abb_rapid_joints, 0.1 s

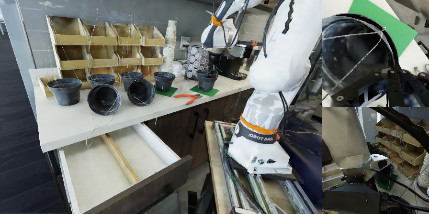R joints -41 4 -36 -139 -1 154 -82, 112 -534 125, -2 -22 -98, -10 97 -22, 2. Camera 282 511 396, 11 -88 -47, -98 -17 9
MoveAbsJ [-41.3,3.7,-35.8,-138.5,-1.1,154.3,-82.2], vmax, fine, tool0;
g_MoveTo 2.0;

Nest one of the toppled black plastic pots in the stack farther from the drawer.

MoveAbsJ [-42.7,3.2,-35.9,-141.9,1.2,158.4,-90.2], vmax, fine, tool0;
g_MoveTo 0.0;
